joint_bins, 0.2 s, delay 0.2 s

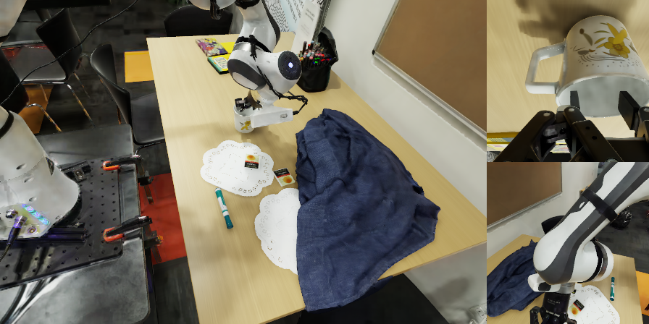R joints 5 43 9 -106 57 142 -128, 602 252 93, 0 62 -79, -100 -1 -1, 46. Camera 274 -465 654, 29 62 -73, 94 -34 8

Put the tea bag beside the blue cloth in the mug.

130 121 121 120 128 135 150 201
